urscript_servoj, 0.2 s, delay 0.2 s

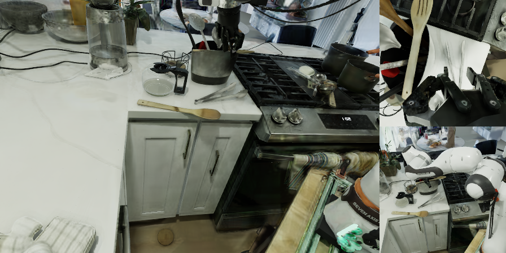R joints 8 9 -7 -99 -19 104 -63, 592 -69 184, -7 -35 -93, -94 35 -6, 45. Camera 215 635 445, 44 -64 -63, -74 -66 15
servoj([0.1438, 0.1509, -0.1300, -1.7300, -0.3321, 1.8087, -1.1042])
rq_move(126)

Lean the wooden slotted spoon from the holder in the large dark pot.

servoj([0.0730, 0.3316, -0.1619, -1.4247, -0.2424, 1.7252, -1.1390])
rq_move(127)
